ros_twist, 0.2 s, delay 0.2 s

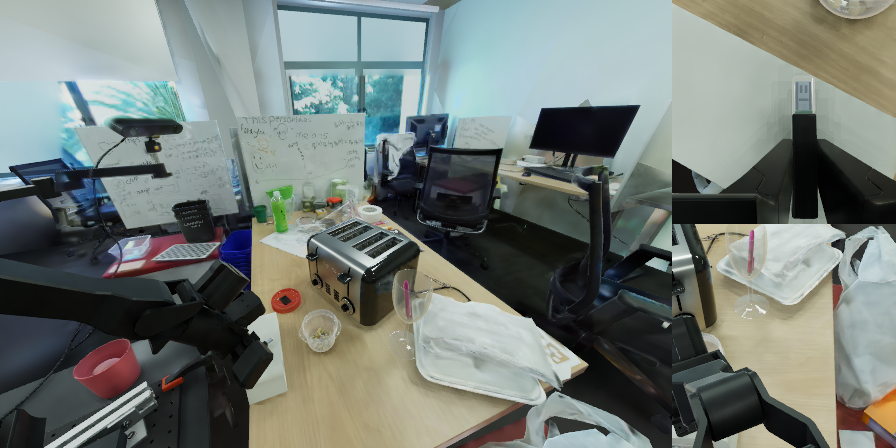R 296 82 88, 47 14 -87, 28 -96 0, 8. Camera 297 -275 523, 45 78 -44, 86 -51 -4

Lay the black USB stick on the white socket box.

twist: {linear: {x: 0.001, y: 0.000, z: -0.021}, angular: {x: 0.00, y: 0.00, z: 0.00}}
gripper: {position: 0.001}
